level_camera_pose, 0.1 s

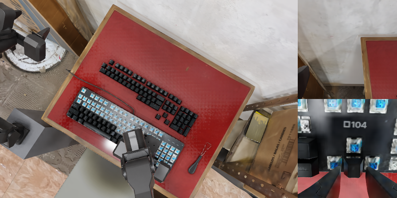R -26 850 -121, 0 100 -1, 87 0 -49, 22. L -310 600 266, 39 63 67, 86 2 -52, 86. Camera 890, 0 99 10, 100 0 0
R493712220500600499587500451022 L422650316539563567586502448086

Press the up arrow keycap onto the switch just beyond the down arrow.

R493709220500600499587499451022 L422650316539563568586502448086
